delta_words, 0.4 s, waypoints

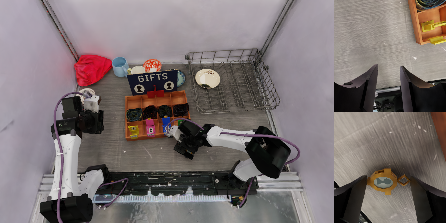R 89 952 323, -33 93 13, 39 1 92, 68. L -325 783 373, 9 82 57, 99 0 -16, 33. Camera 978, -2 87 50, 100 2 0

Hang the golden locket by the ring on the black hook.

R left 26 up 145 away 31 tipaway 7 ccw 3 tipleft 3 close 41 L right 0 close 1
